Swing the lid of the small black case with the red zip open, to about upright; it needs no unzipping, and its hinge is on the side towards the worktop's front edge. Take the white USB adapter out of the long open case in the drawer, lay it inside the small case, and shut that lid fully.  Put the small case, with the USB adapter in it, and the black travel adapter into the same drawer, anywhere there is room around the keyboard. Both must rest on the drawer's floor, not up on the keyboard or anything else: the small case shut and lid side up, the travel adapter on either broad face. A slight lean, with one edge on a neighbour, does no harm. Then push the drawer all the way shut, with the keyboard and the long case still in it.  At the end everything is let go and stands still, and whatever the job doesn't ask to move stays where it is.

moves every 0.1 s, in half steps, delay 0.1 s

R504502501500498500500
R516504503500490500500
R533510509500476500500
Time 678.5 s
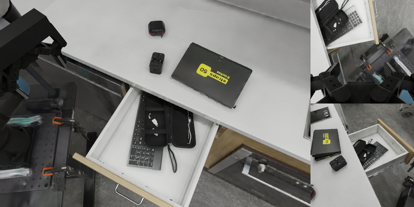C563 R443583304502600500438501422085

R556518516500460500500
R580528526500444502500
R602540539500428502500
R622552553500414502500
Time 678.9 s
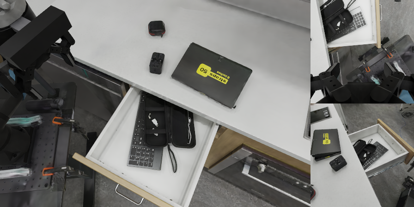C563 R449585305502600500449501414085

R637564569500400502500
R647578585500390502500
R651592604498382502500
R653608623498376500500
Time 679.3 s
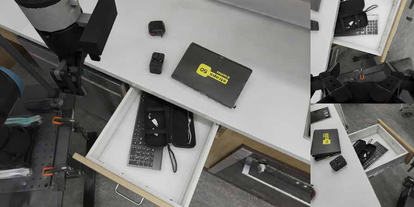C563 R465592313501600500486500401085

R649620641498372500500
R640632655500370502500
R629642669500370502500
R613648676500372502500
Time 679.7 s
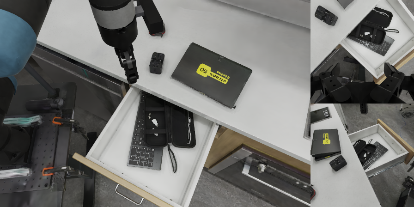C563 R483605328501600500538500408085

R596650680500378502500
R578650679500384502500
R561644671500394502500
R546634655500406502500
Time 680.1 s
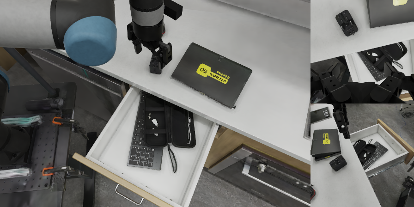C563 R495623349500600500579500438085

R532618636500420500500
R521598611500434500500
R513572583500452500500
R507548555500470500500
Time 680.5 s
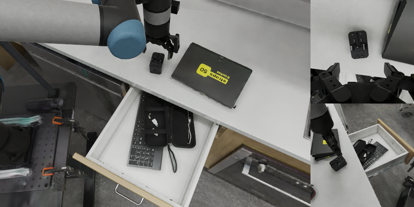C563 R500637366500600500595500469085

R503530531500482502500
R501518516500490502500
R500510510
R499506506
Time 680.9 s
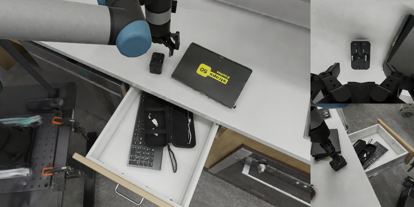C563 R501641371500600500598500479085

R497506503
R498504502
R498504502
hold
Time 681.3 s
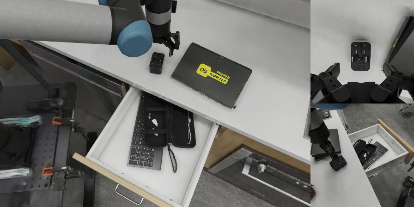C563 R501641371500600500598500480085

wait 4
R500508500
R500518502500502500500
R499528504500504500500
R499534506
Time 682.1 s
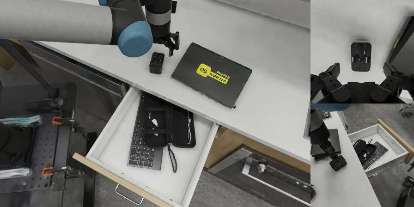C563 R501642372499600500598501480085

R499538506
R496540507500504500500
R497542505
R497542505
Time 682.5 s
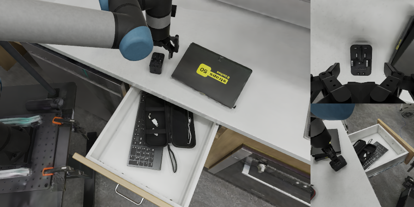C563 R501646372499600500598501478085

R497544503
R498544502
R498538500
R500534500
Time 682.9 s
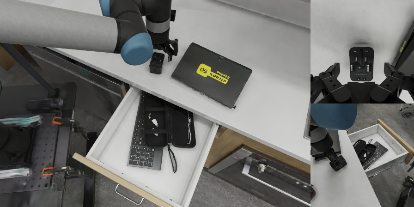C563 R500651373500600500597501478085

R500526500
R500520500
R498514500500502500460
R498510500500502500460
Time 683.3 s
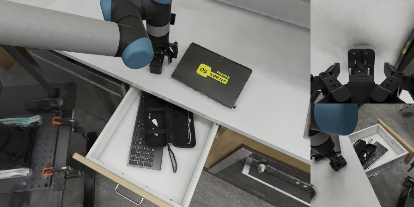C563 R501654373500600500597501478085

R498506500500502500460
R498504500
R498504500500500500460
R498504500500500500469
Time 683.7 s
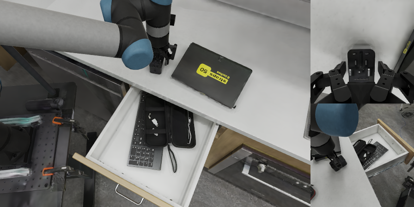C563 R500655373500600500597500477055

R500502500500500500483
R498500500500500500485
R498490500500500500485
R498478500500500500485
R495466497
R493456496
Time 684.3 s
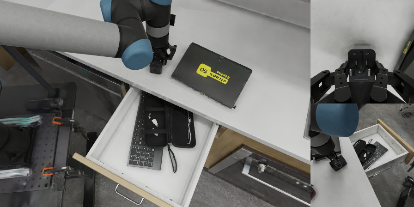C563 R500655373499600500597501477046

R489450494
R486448491
R482448488
R481450486
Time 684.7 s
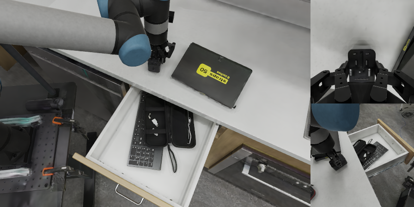C563 R499651372499600500597501477046

R485460486
R488470489
R493478492
R497484493
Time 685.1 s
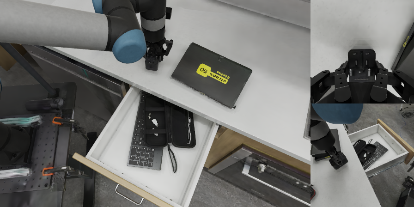C563 R496647371499600500597501477046

R501488494
R501488496
R501490496
R501492496
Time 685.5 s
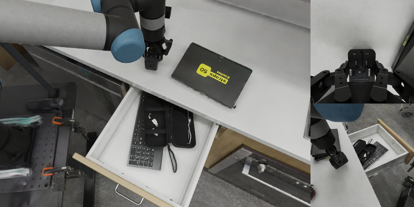C563 R496646371499600500597501477046

R502496498
hold
hold
hold
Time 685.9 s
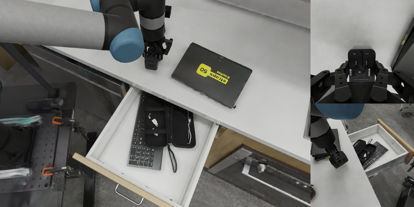C563 R496645370500600500597500477046

hold
R501504484
R501510439
R495520372500498500490
R483532298500496500490
R458544233500494500490
R459538276
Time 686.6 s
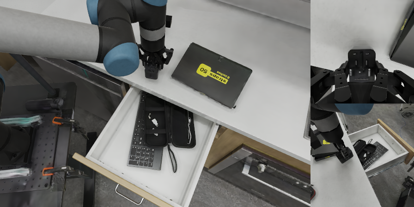C563 R496647357500600500597500478046

R432546250500494500490
R403554241500494500490
R414546295
R387554287
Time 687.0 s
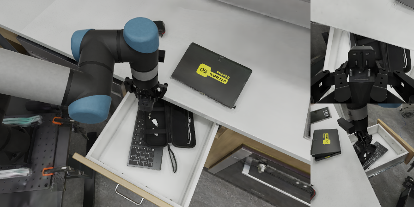C563 R489652327500600500598500480046

R368558299500494500490
R353562308
R356558336
R381548378
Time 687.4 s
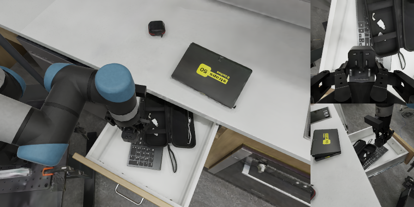C563 R475659302500600500598500482046

R416534424
R450520458
R472512480
R486506491
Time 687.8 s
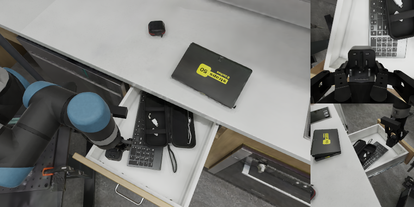C563 R464663290500600501599500483046

R493504496
R496502499
hold
hold
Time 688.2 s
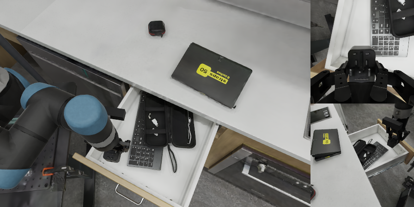C563 R462664289500600501599500483046

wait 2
R498512500
R496524501500498500490
R496534501
R493544503
R493548503
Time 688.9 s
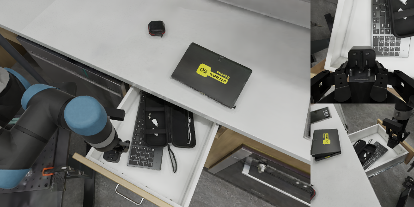C563 R462666289500600500599500483046

R496550501
R496552501
R498552502
R498552500
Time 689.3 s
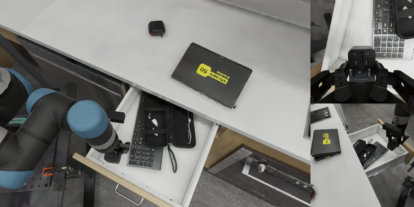C563 R461671290500600500599500484046

R498552500
R498552500
R500552500
R500554502
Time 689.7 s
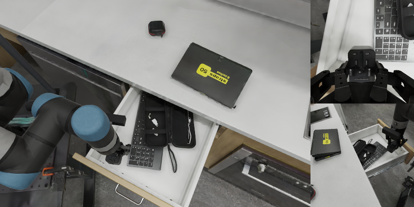C563 R461677289500600500599500484046

R500554502
R498554502
R498554502
R498552502
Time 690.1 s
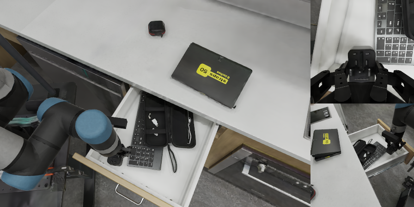C563 R461683289500600500599500484046

R498552502
R500552502
R500554502
R500546502
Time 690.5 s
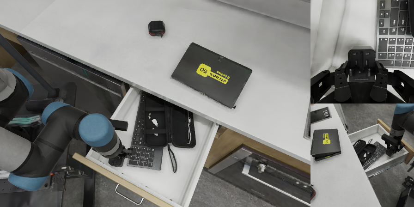C563 R461689289500600500599500484046

R498540502
R498530502
R498522502
R498516502
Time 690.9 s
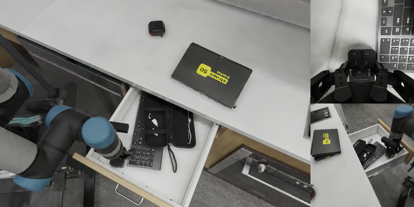C563 R461693289500600500599500484046

R498510502
R498508502500500502514
R500506502500500502512
R500506502500500500512
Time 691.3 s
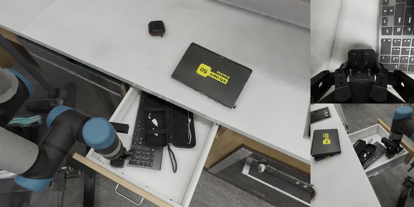C563 R461694289500600500599500484046

R500504502500500500512
R500492500500500500511
R500480502
R500468502
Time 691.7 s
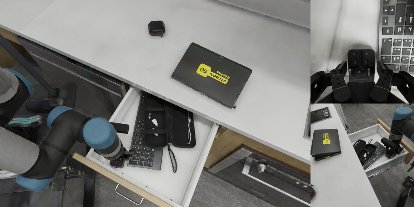C563 R461695289500600500599500484058

R502458500
R502452500
R504450499
R504448499
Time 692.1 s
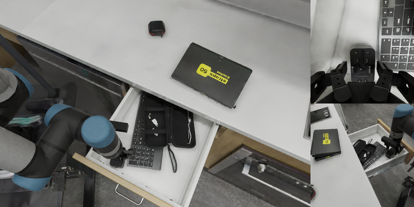C563 R461691290499600500599501484058

R504448499
R504448499
R502448498
R502446498
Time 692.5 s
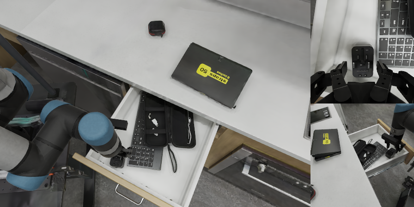C563 R461685290499600500599501484058

R502446498
R504446499500500498506
R504446499500500498506
R504446499500500498509
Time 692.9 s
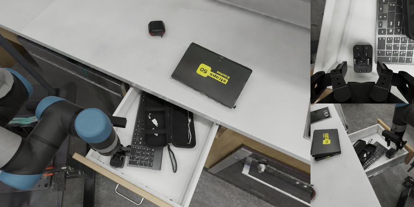C563 R461680290499600500599501484058

R504446499500500498509
R502446498500500498510
R502446498500500498507
R502448498498500500509
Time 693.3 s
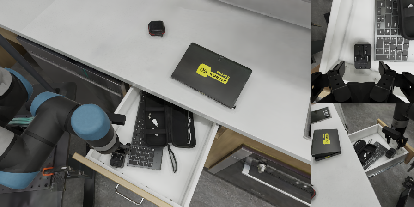C563 R461674290499600501599501484066

R502448498498500500507
R502448498498500500509
R502446498500500498507
R502446498500500498509
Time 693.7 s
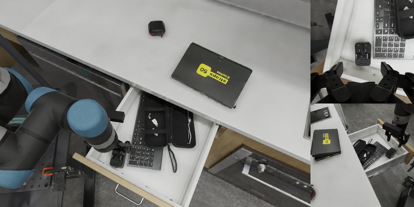C563 R461669290499600500599501484073

R502446498500498498507
R502446498500500498509
R502446498500500498507
R502458498500500498505
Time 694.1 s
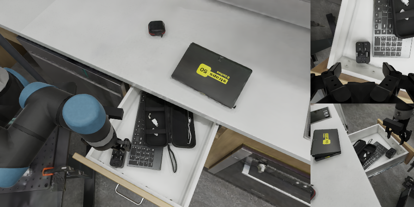C563 R461663290499600500599501484080

R502468498
R502478498
R502486498
R502490498
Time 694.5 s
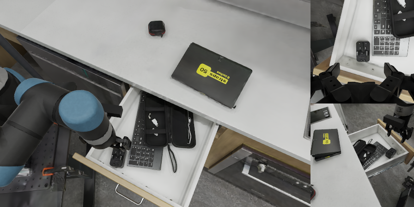C563 R461660290499600501599501484085

R503490497
R503492497
R502494498
hold
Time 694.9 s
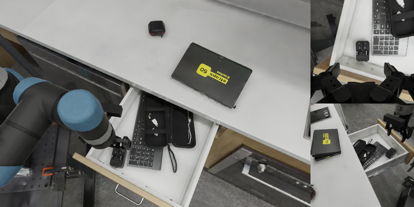C563 R461659290500600501599500484085

hold
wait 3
R509498506
R537490527500498498500
R579480560502494498500
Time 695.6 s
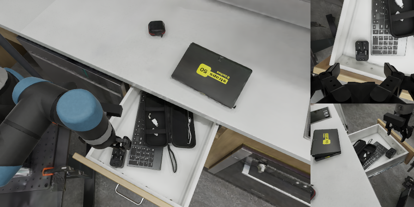C563 R462658290500600501599500484085

R626468607505492497500
R667458665509488496500
R640466647507490495500
R657464700509488496500
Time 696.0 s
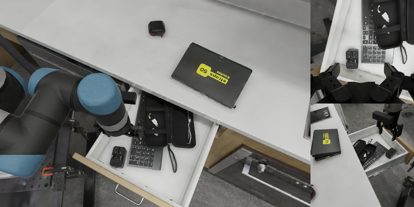C563 R475654300502600502599498487085

R663466757511486496500
R629474718511488498500
R629476782513486499500
R588486718510490500500
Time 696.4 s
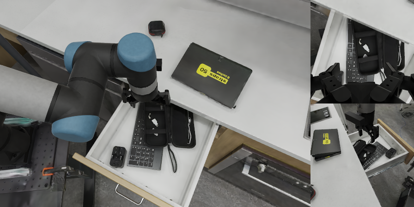C563 R494650325504600506600497492085

R582490782512488501500
R555496719508490502500
R545498784510488502500
R526502720507490504500
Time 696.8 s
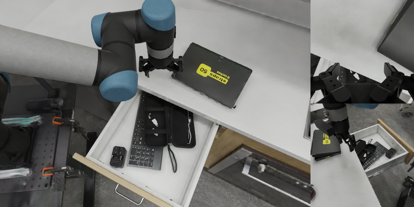C563 R504647354504599511600496496085

R511504779509488504500
R501506713507492504500
R483510756509490504500
R466514771509490506500
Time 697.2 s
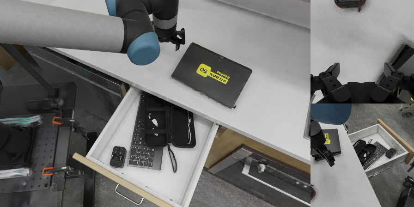C563 R507647384503599515600497500085

R465514718507492506500
R457516706507492506500
R459514659505494505500
R470514612503494505500
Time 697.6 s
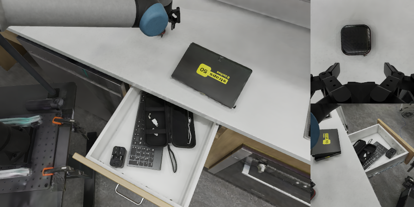C563 R504647411501598518600499504085

R478512571
R485510540
R491510521
R494510511
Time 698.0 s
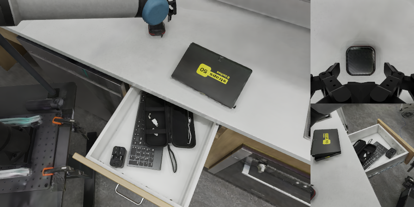C563 R501648421499598519600500506085

R495508505
R498506502
hold
hold
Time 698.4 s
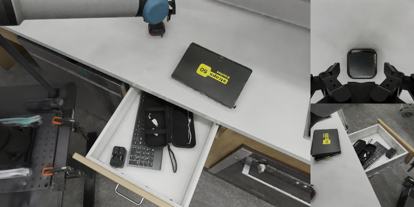C563 R500649423498598519600501506085

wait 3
R500508500
R500516502498500500500
R501524506
R500532508496500499500
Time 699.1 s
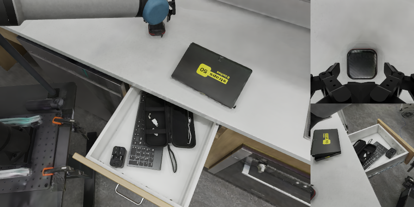C563 R500649423498598519600501506085

R498538508
R498540508
R498536508
R497532505
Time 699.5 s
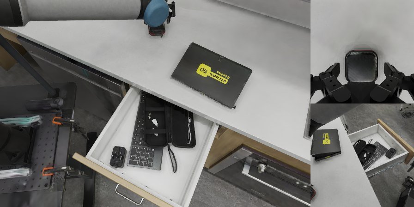C563 R501653424499598518600500506085

R497524505498500500475
R497520503498500500475
R498514502498500500475
R498510502
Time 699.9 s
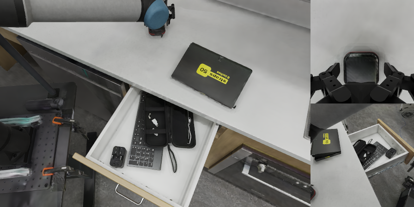C563 R501656424499598518600500506081

R498508502500500500483
R498506502500500500493
R498500500516500501493
R496492499532500503493
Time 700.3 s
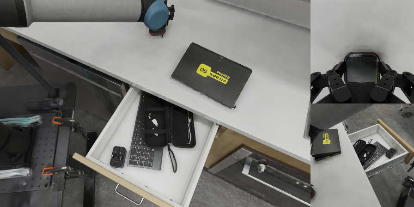C563 R501656425499598518600500506067

R497486497548500504490
R497480495558500504490
R498474491565500504490
R498470489569500505490
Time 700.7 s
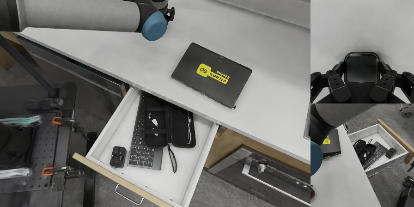C563 R500655425498594534600500506068

R499468487569500505490
R499468485569500503490
R501468484569500503490
R502466482569500503490
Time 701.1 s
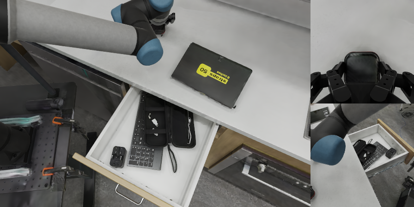C563 R500653424496581559600501506067

R502466480569500503490
R503468478571500503490
R502478482553500501490
R501486484536500502490
